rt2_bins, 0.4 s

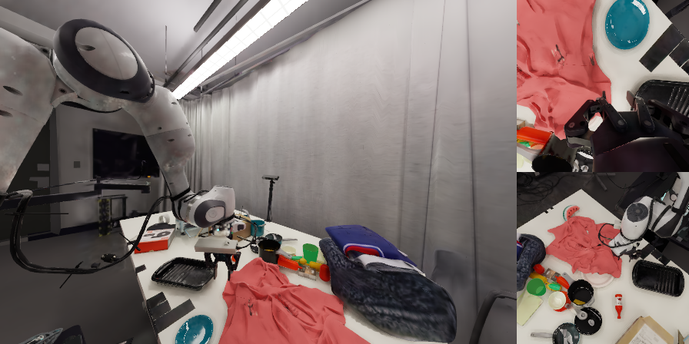R 483 59 61, -1 -1 -100, -61 79 -1, 52. Camera 182 -409 480, 72 69 -3, 69 -72 2

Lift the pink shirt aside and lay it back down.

0 128 128 128 128 128 128 106
